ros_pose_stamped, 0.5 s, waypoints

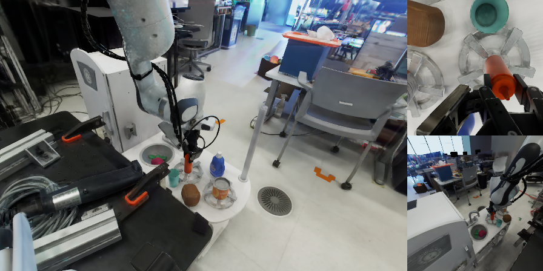R 615 42 96, -1 0 -100, 20 98 0, 33. Camera 176 -353 668, 64 48 -61, 65 -75 9
pose: {position: {x: 0.6148, y: 0.0425, z: 0.0958}, orientation: {x: -0.103, y: -0.995, z: 0.001, w: 0.003}}
gripper: {position: 0.0330}

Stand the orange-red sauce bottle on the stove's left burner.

pose: {position: {x: 0.6164, y: 0.0436, z: 0.0930}, orientation: {x: -0.106, y: -0.994, z: 0.002, w: 0.000}}
gripper: {position: 0.0073}
